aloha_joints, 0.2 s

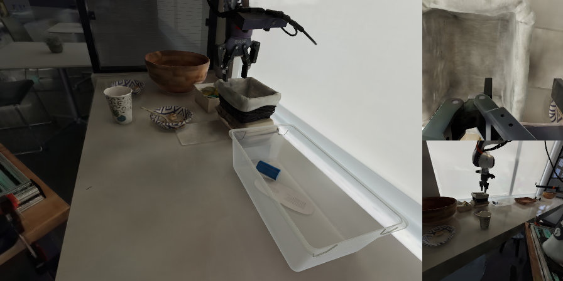R joints -8 40 -35 -86 26 123 -111, 593 -417 200, 6 -3 -100, -87 48 -6, 64. Camera 21 -691 396, 71 42 -57, 55 -83 8
[-0.142, 0.704, -0.610, -1.500, 0.456, 2.147, -1.935, 0.72]

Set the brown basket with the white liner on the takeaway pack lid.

[-0.074, 0.555, -0.655, -1.621, 0.391, 2.127, -1.917, 0.72]
